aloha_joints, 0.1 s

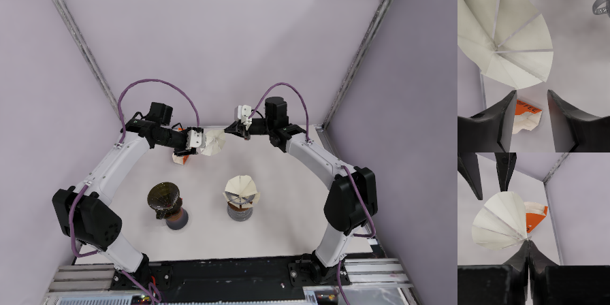R joints 22 103 91 -5 -57 -44, 416 5 307, 17 97 -15, 86 -7 50, 0. L joints -16 96 96 -54 38 78, 383 120 252, 29 -72 -63, -88 7 -48, 39. Camera -118 1 808, 65 0 -76, -2 -100 -1
[-0.284, 1.676, 1.669, -0.942, 0.656, 1.363, 0.45, 0.383, 1.795, 1.588, -0.082, -0.990, -0.760, 0.00]

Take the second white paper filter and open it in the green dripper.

[-0.317, 1.659, 1.640, -0.895, 0.618, 1.323, 0.47, 0.383, 1.795, 1.588, -0.082, -0.991, -0.760, 0.00]
